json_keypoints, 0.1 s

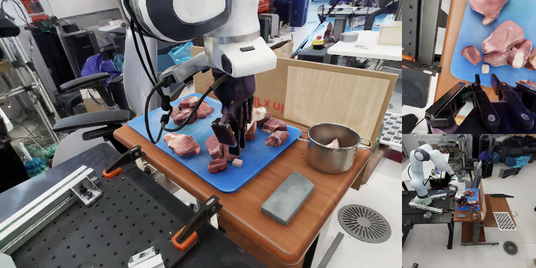R 467 -82 68, 0 -1 -100, 95 31 -1, 25. Camera 169 -349 358, 52 66 -54, 73 -67 -11
{"arm": {"points": [467.6, -81.4, 188.5, 445.9, -89.5, 68.6, 488.7, -75.5, 68.4]}}

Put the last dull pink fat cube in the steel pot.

{"arm": {"points": [473.3, -79.4, 164.3, 450.5, -86.2, 44.5, 494.2, -72.8, 44.2]}}
